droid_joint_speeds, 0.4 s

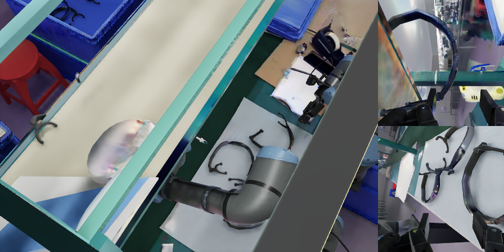R joints -118 -84 -144 -73 151 -53, 257 -274 151, 19 89 -42, 22 -45 -86, 54. L joints -85 -128 -86 33 124 90, 801 345 386, 77 64 -2, -3 0 -100, 53. Camera 294 561 1555, 23 -36 -90, -85 -53 0

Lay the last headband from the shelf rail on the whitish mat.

[0.00, 0.00, 0.00, 0.00, 0.00, 0.00, 0.38, 0.11, -0.14, 0.49, -0.68, -0.15, 0.11, 0.40]
